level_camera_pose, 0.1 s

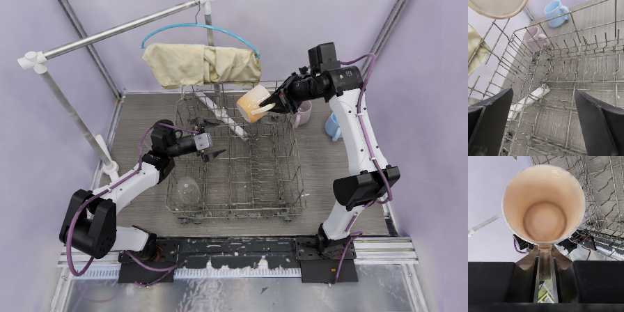R 83 583 509, -72 62 33, 48 78 -41, 14. L -65 720 487, 93 12 35, 25 49 -84, 86. Camera 953, -2 87 50, 100 2 0
R521646377428562533548578459014 L484680372593512535525549416086

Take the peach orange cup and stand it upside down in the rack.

R516649373419555518537573443000 L484670371595492530529560425086
